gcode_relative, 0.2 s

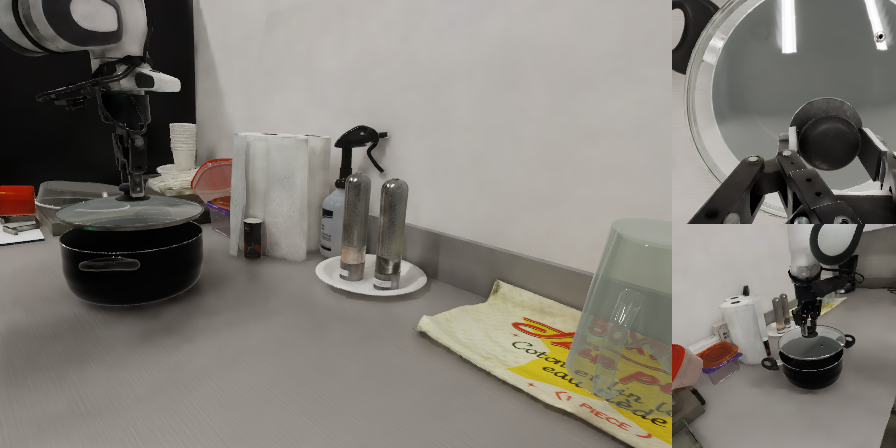R 530 156 182, 1 0 -100, 11 99 0, 45. Camera 264 -620 329, 68 68 -25, 72 -70 5

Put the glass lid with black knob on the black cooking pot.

G91 G1 X-0.1 Y0.3 Z-0.7 A0.0 B0.0 C0.0 S4.7
